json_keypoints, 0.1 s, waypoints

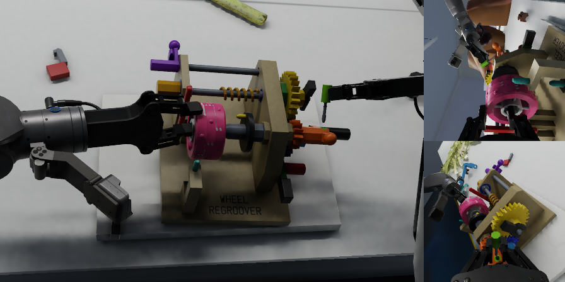R 482 -146 163, 15 92 -37, 63 -37 -68, 12. L 451 55 138, 16 -99 -4, -17 1 -99, 31. Camera 2 203 750, 55 -23 -81, -12 -97 19
{"right": {"points": [463.9, -256.0, 207.3, 471.5, -139.8, 174.2, 491.7, -151.7, 152.5]}, "left": {"points": [432.6, 173.9, 142.9, 447.2, 55.8, 113.2, 455.6, 55.2, 163.5]}}

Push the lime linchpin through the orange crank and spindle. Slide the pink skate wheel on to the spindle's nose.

{"right": {"points": [464.6, -257.0, 205.6, 476.2, -143.1, 168.3, 488.9, -150.6, 154.7]}, "left": {"points": [432.5, 173.8, 142.3, 447.3, 55.5, 115.0, 455.0, 55.1, 161.5]}}
